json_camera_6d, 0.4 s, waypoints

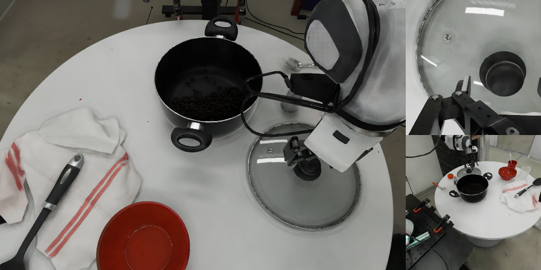R 222 61 535, 0 47 88, 100 0 0, 80. Camera 560, 0 -46 -89
{"arm": {"position": [0.222, 0.061, 0.535], "rotation": [0.000, -0.885, 0.466, 1.000, 0.002, 0.005], "gripper": 0.080}}

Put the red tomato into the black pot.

{"arm": {"position": [0.258, 0.007, 0.536], "rotation": [-0.393, -0.818, 0.419, 0.920, -0.350, 0.179], "gripper": 0.080}}
